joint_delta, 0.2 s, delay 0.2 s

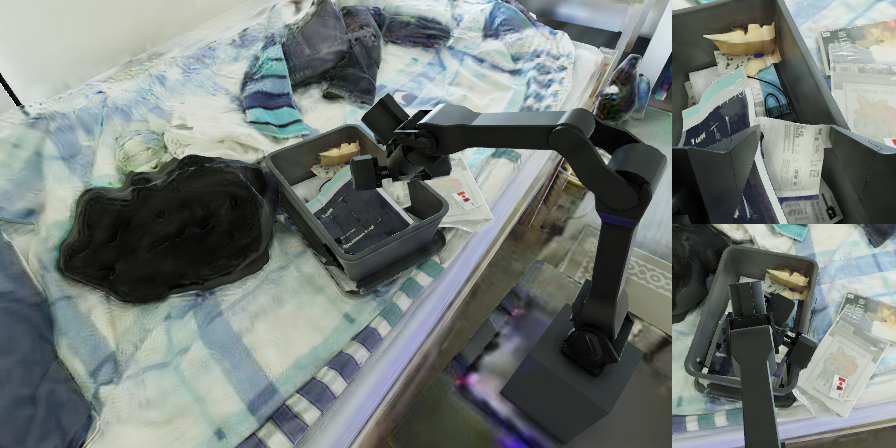R joints 6 106 82 -37 20 34, 455 -10 159, 49 -30 -82, -54 -84 -2, 60. Camera 64 503 760, 48 -43 -76, -70 -71 -4

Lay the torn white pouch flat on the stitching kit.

R445517643345365287494
